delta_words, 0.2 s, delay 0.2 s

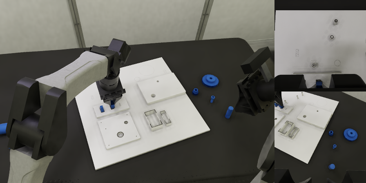R 297 586 459, -49 71 50, 72 1 70, 31. L -93 674 547, -14 90 40, 94 -1 35, 9. Camera 711, -1 75 66, 100 1 0

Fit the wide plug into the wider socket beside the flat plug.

R right 0 tipaway 0 close 1 L down 10 tipnear 1 close 9
